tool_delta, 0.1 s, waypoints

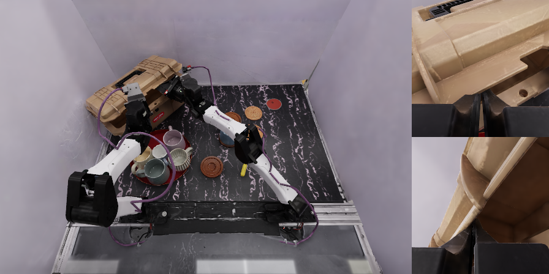R -233 603 631, -78 -10 61, 18 91 37, 0. L -304 618 543, -35 12 93, 94 0 35, 0. Camera 852, -2 86 51, 100 3 0

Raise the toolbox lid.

R501500500500500500501 L549489509505504498500
